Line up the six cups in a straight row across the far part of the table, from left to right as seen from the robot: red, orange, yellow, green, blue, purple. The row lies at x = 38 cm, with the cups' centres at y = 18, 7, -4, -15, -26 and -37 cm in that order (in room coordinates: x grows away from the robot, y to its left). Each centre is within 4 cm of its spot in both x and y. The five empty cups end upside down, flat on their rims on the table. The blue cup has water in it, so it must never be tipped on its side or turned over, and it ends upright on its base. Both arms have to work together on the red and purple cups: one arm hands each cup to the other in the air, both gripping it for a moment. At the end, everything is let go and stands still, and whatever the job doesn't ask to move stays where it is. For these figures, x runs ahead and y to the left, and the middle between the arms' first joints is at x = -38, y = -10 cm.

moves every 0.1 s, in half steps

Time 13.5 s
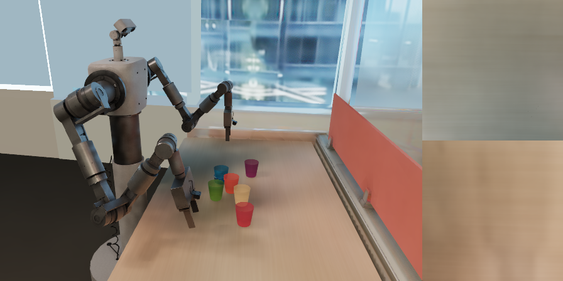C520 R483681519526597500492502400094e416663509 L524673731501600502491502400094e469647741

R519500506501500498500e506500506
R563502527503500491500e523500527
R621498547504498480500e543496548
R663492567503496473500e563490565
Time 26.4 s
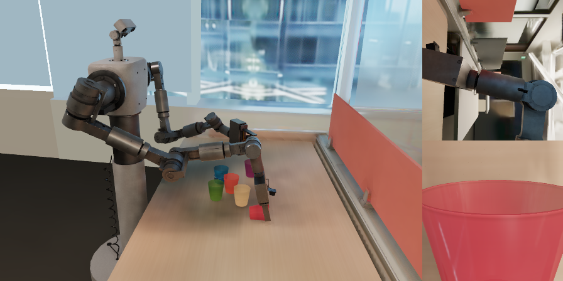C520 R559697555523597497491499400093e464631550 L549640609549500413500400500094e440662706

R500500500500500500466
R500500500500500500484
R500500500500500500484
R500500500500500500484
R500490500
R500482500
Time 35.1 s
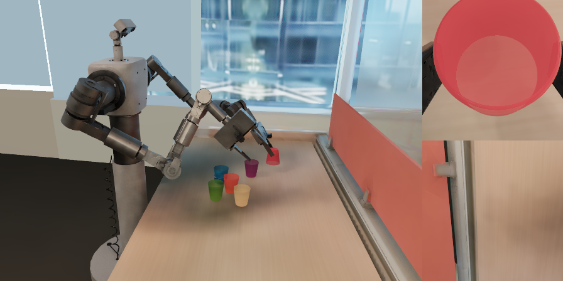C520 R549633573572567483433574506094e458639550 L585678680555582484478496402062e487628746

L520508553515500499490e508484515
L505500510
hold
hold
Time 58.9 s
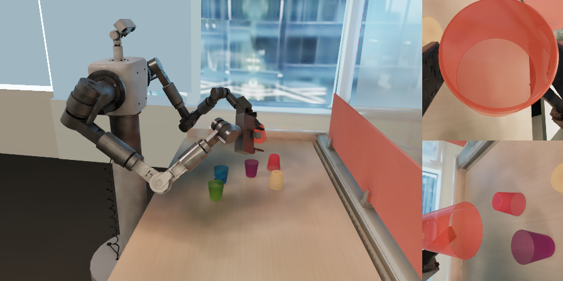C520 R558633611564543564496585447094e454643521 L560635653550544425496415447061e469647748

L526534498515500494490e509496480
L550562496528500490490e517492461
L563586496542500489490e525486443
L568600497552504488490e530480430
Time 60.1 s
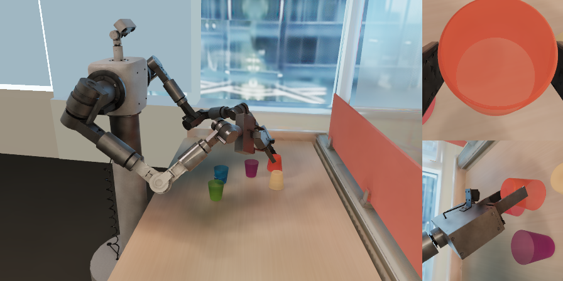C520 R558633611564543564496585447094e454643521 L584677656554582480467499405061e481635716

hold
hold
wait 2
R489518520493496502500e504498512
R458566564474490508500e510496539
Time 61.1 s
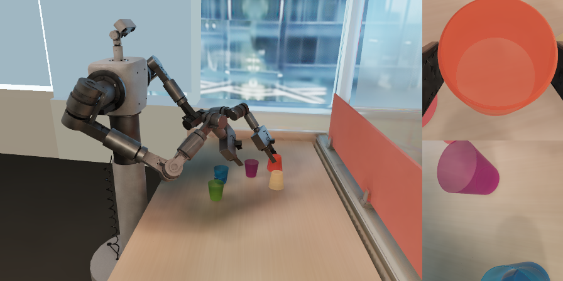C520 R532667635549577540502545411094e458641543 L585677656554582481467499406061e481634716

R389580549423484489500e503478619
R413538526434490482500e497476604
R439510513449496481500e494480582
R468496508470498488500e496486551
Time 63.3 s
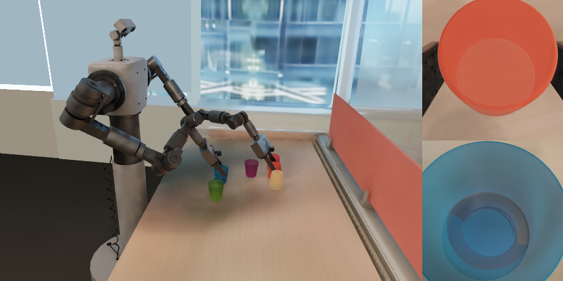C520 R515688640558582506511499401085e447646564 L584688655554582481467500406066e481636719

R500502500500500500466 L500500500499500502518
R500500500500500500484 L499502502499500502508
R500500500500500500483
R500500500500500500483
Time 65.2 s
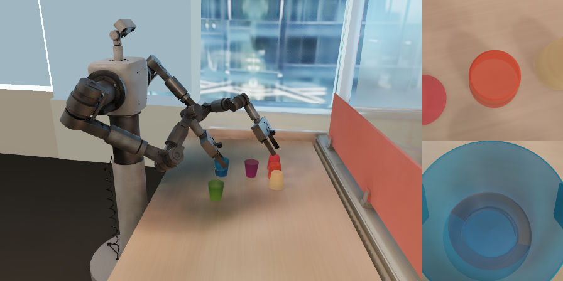C520 R515676639558582505510499401077e450642566 L584665655553582481467499406094e488627721

R547504473499500504490e511496487
R589508443496500505490e522490472
R626508411497498503490e530488455
R648506385499498504490e533484444
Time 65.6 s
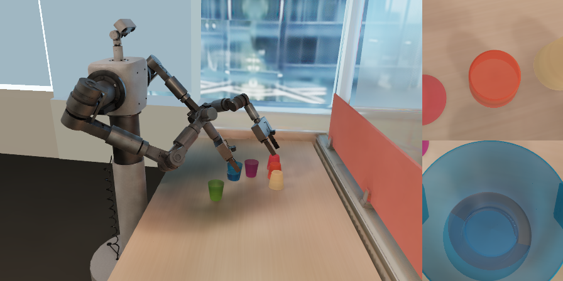C520 R535678626555584505513497401077e455640560 L584665655553582481467499406094e488627721

R658504361e538478437
R659500344502500501490e539474435
R649496339503498499490e535474434
R628490344503500497490e531474439
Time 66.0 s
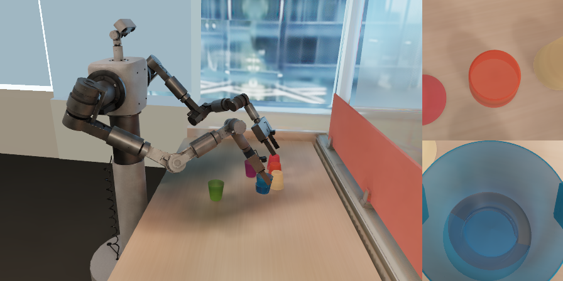C520 R567678594554584506515498401077e462635547 L584665655553582481467499406094e488627721

R602488363504500495490e524476447
R574490392504502495490e516482457
R543494434e509490473
R517496474e504496489
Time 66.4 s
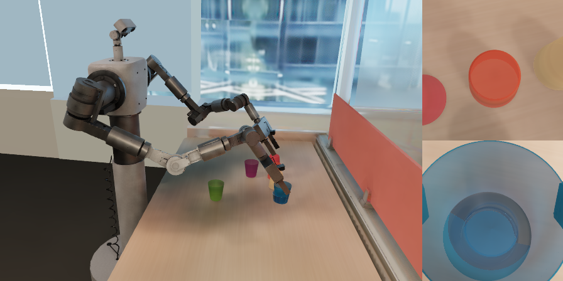C520 R580677574556582507513499401077e466631539 L584665655553582481467499406094e488627721

R503498497
hold
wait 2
L460520457502514501500e485518487
L352558350508550503500e451560452
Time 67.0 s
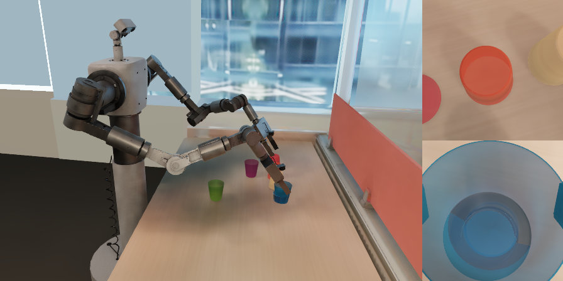C520 R581676574556582507513499401077e466631539 L582666653553582480464500407094e487628721

L223582250509586505500e406596414
L304548334503558505500e434562440
L282520345497560503500e423558439
L217496317492578499500e399566424
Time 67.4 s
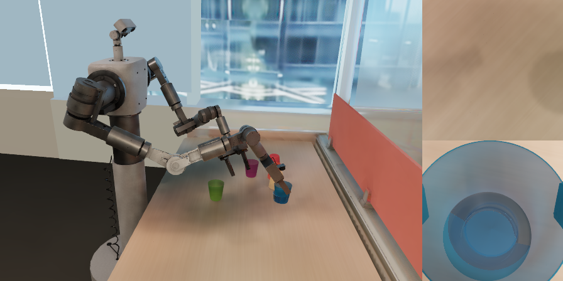C520 R581676574556582507513499401077e466631539 L526676607532584456417502444094e470643705

L308492379491548503500e431540448
L405490449496522501500e462518475
L449492475498512499500e479510487
L478498489
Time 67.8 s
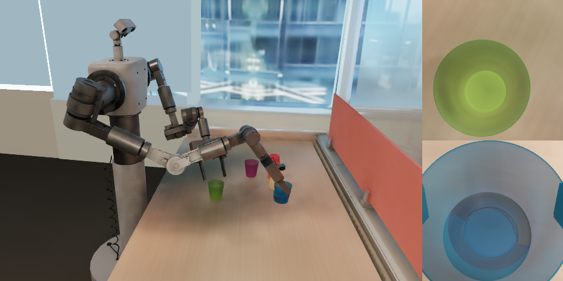C520 R581676574556582507513499401077e466631539 L504674594522582447408499460094e460649698

hold
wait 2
R500508500 L504508501
R500518500 L509518503
R500522500 L511522504
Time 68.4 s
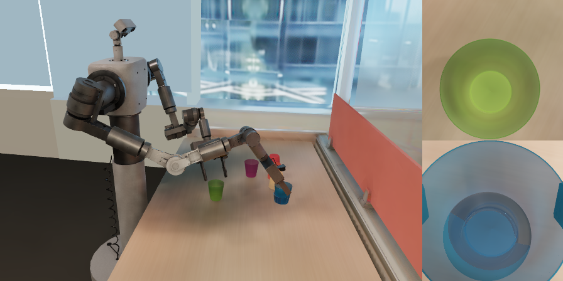C520 R581678574557582507513499401077e465632539 L506676595523582447409499459094e460649699

R500526500 L511524504
R500526500 L508526503
R498528499e487514515 L504528501
R500528500e486514516 L500528500
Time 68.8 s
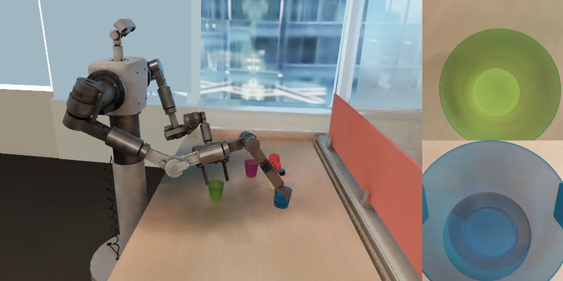C520 R581683573557582507513499401077e464633541 L507681595523582447409499459094e459650700

R499530502 L500528500
R499524502 L500526500
R498520499 L500524500
R498512499 L500518500
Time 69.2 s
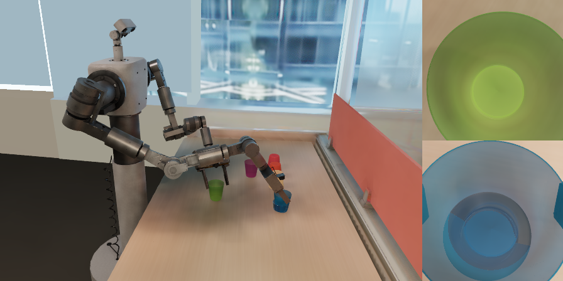C520 R581688574557582507513499401077e463635542 L507686595523582447409499459094e458652701

R499504502 L500510500
R500502500500500500517 L500504500500500500466
R498502499500500500517 L500502500500500500466
R498502499500500500509 L500500500500500500484
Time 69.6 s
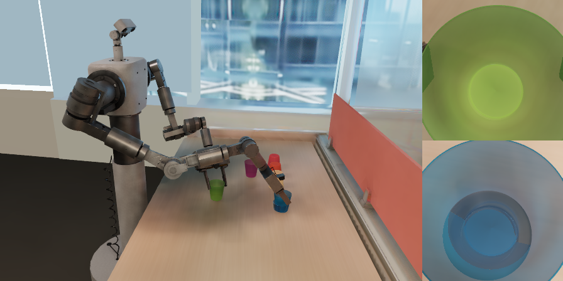C520 R581688574557582507513499401093e462635542 L507687595523582447409499459076e458652702

L500500500500500500485
L500500500500500500485
hold
R500490500 L500490500
R500478500 L500478500
R500460500503500499500 L500460500498500499490
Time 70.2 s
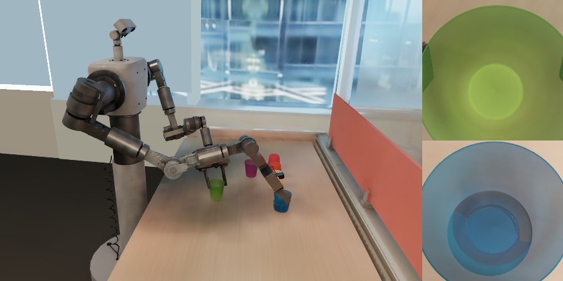C520 R581685574557582508514500401093e463635542 L507685596523582448409499459076e458652702

R500446500e503492509 L502446501496498501490
R497448503513500500500e499498508 L508448503489494507490
R493456508521502501500 L515454505483490513490
R487468513527504501500 L523464508477486518490
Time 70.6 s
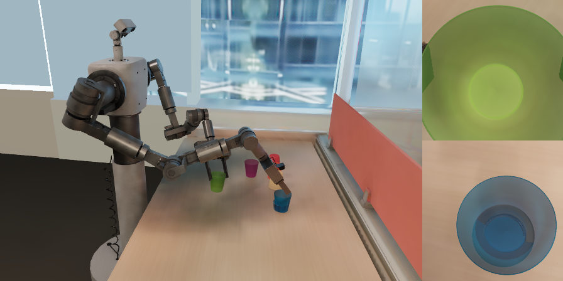C520 R580674576558580516513510401093e462635542 L509675596520578441411489455076e459651703

R483474513531504502500 L528472509475484519490
R479476514533504503500 L535474514473482518490e515504545
R478472516534504501500 L539472515472482520490e522500556
R478474516532504500500 L544472519475484519490
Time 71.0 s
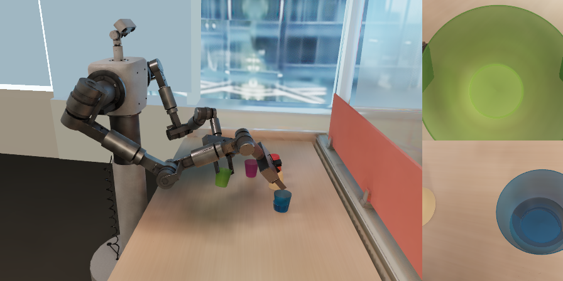C520 R576668580558575533511534406093e458639540 L517670600518569429421467448076e461652710

R475474517531504502500 L542470518473484518490
R475474517531504502500 L541470516473484518490e506504538
R475472517532504500500 L543472516474482521490e511500542
R475474517534504501500 L544470519475482519490
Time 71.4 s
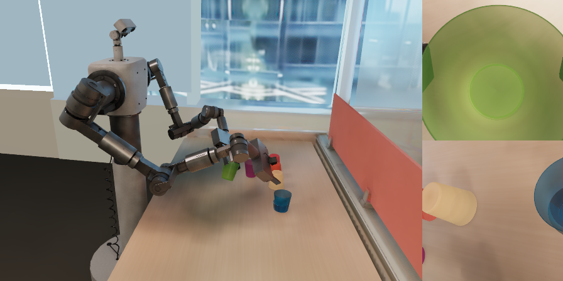C520 R571663584558567547508552415093e454643540 L524663602518557420432448448076e462653716

R475474517533504503500 L544470519473484518490
R475474519531504502500 L543470516472484520490
R477472520532504500500 L543472516472482520490e498504525
R477472520534504501500 L543470516472482520490e500504525
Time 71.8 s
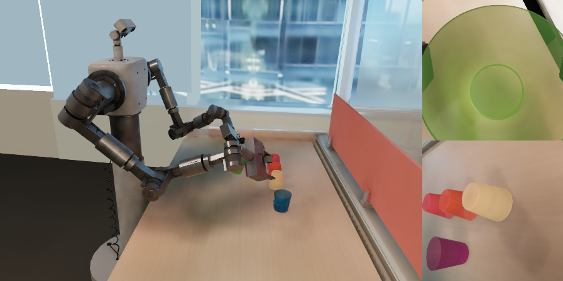C520 R566656587559553561505573432093e448648542 L535655606523541412450427453076e460654720

R477472520534504501500 L544472519473484518490
R475472517532504500500 L542470518473484518490
R475472517531504502500 L542470518472484520490
R477472518533504503500 L543472516472484520490
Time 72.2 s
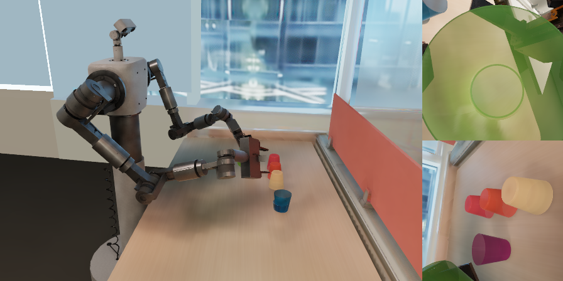C520 R561651590561540569503586448093e442652545 L544650610528528408464415463076e459655721

R477472520534502501500 L543472516474482521490e497502508
R477474518532502500500 L539472515475482519490e495504509
R480476515532504500500 L537476516473484518490
R484480511534504501500 L530480512472484520490
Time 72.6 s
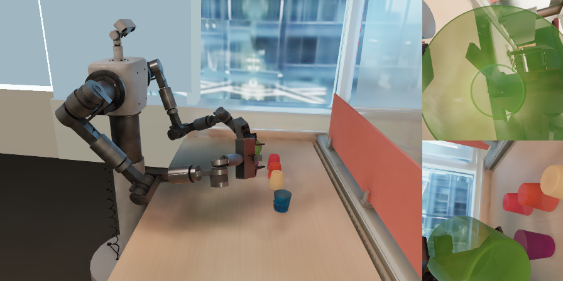C520 R557644594563520575502596473093e435655552 L553644613538513408483404479076e456657721

R484482511533504503500 L525480508472484520490
R489486509531504502500 L521486507473484518490e477514494
R491490508529504501500e472514508 L516488508475484517490e477514499
R494494504523502501500e478514495 L509492505483488513490
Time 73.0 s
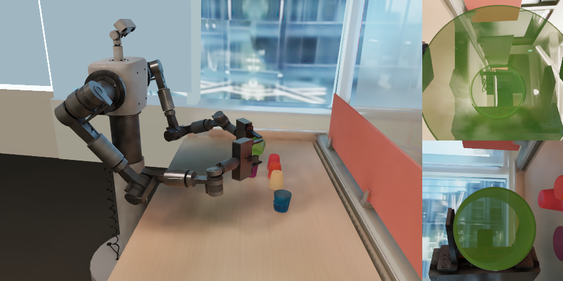C520 R554641597564504576501600494094e430657556 L557642615546503411497400495076e452659719

R495498503513502500500 L506496502489492509490
L504498501495496503490e499502508
Le507500517
hold
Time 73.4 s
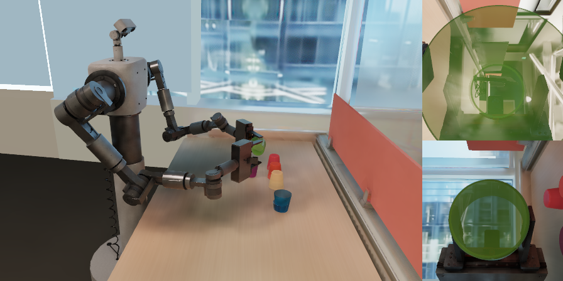C520 R554641597565501576500600499094e429658556 L557642615549501413501400500076e450660719

hold
hold
R497498508 L498498493
R495498515 L499500485
R494500519 L500500481e513496506
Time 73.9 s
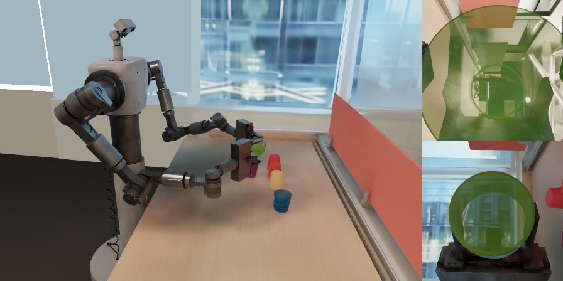C520 R553640598565500576501600499094e428658557 L557641613549500413501400501076e450660718

R493500521e489508494 L498500480e513494511
R495500515e492508487 L498498487
R499502510 L499500491
R501500503502500501460 L499500496
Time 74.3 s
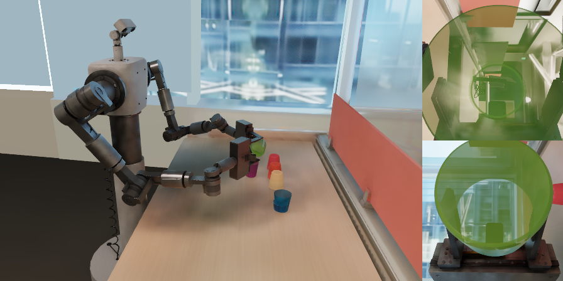C520 R552640602565500576501600499084e426659557 L557642611549500413501400500076e451660719

R500498500500500500460 Le507498511
R500500500500500500468 Le509498511
R500500500502500501482
R500500500500500500483
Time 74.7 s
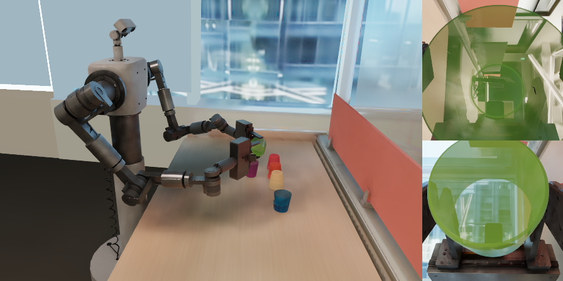C520 R553640602565500576501600499062e426659557 L557641610550500413501400501076e452659720

R500500500500500500483
L500500500500500500519
L500500500500500500519
R499500491e499506477 L501500509500500500508
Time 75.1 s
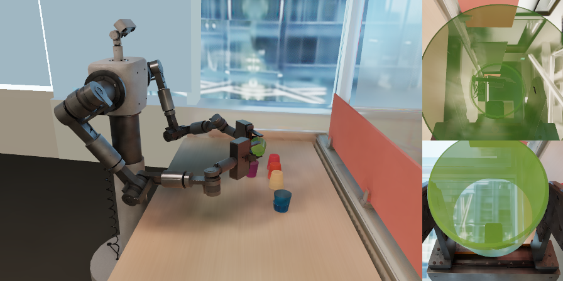C520 R552640602565500576501600500062e426659556 L557641611549500413501400501094e452659720

R499500483e499508470 L503500516e511498529
R499502477 L503500522e513496536
R497500476 L502500526
R497496476497500501490 L503496524502500501500
